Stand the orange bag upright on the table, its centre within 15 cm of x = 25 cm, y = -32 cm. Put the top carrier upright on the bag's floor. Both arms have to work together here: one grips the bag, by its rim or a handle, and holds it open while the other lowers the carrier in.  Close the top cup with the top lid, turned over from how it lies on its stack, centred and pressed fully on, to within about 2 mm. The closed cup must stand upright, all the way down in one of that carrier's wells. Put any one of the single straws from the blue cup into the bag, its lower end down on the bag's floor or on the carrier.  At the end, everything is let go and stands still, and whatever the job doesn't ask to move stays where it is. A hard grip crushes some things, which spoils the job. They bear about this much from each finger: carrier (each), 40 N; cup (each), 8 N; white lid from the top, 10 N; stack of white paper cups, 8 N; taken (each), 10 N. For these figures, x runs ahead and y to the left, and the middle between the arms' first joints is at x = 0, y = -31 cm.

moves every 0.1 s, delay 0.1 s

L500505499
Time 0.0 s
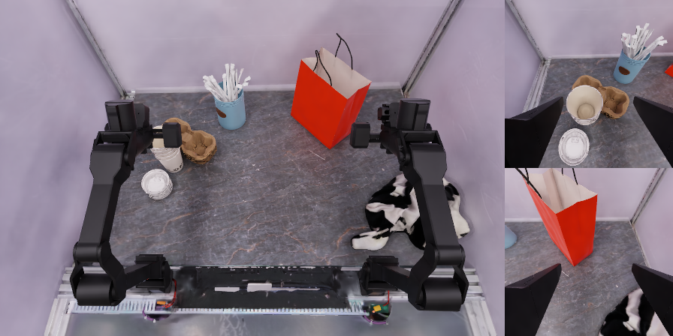C561 R579676377502565576600500498087 L426674381503563577600500496086

L498519496497499500500
L497537491493499500500
L496553484491498500500
L495563479490498500500
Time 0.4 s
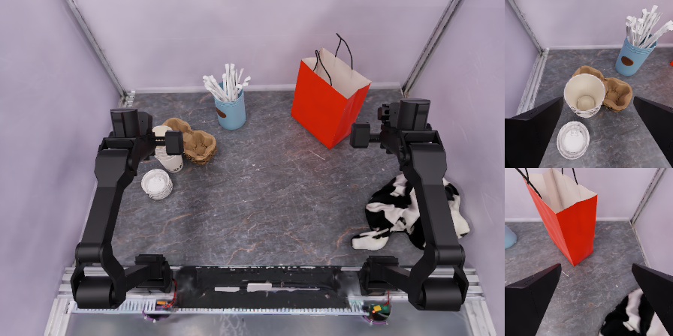C561 R579676377502565576600500498087 L425684378503568573600500497086

L494567474489497500500
L494566471489497500500
L495558471490498500500
L496545476493498500500
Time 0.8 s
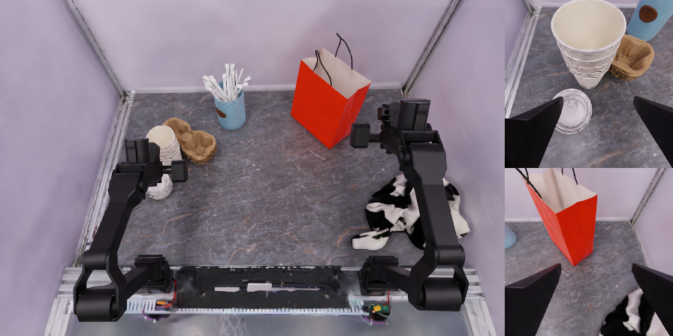C561 R579676377502565576600500498087 L424710367501579562600499500086

L498527484496499501500
L500511493
hold
hold
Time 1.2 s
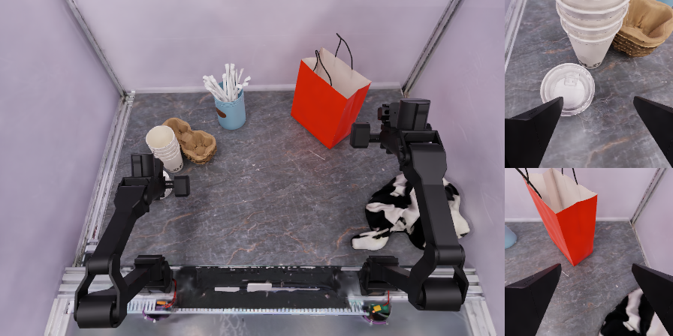C561 R579676377502565576600500498087 L423720361499582557600500501086

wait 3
L499503503500500500472
L499507505500500500472
L499508506500500500485
L500507505500500500480
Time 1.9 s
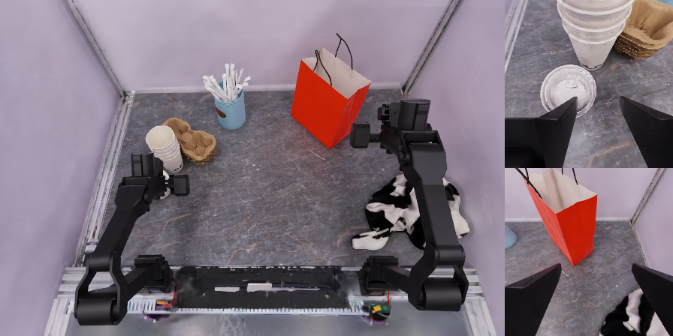C561 R579676377502565576600500498087 L422721362499582558600500502056

L500506504500500500471
L500506504500500500486
L499505503500500500507
L499505503500500500483
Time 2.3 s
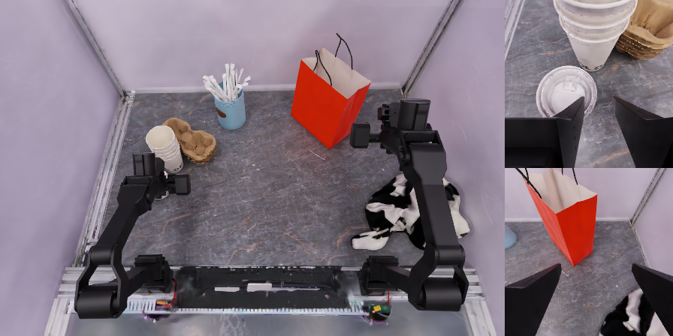C561 R579676377502565576600500498087 L422724364499582558600500502033

L500504503500500499485
L500505503
L500505503
L500504503
